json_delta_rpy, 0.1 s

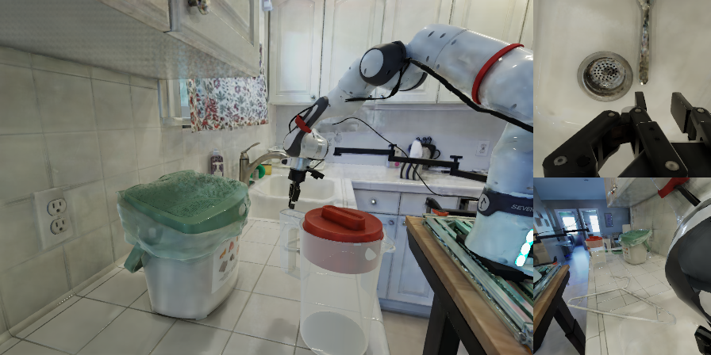R 531 -474 -7, 13 10 -99, -28 96 6, 31. Camera 390 622 370, 22 -95 -22, -97 -23 1

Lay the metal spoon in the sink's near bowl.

{"arm": {"position": {"x": -4.7, "y": 4.1, "z": 19.0}, "grip": 0.53}}
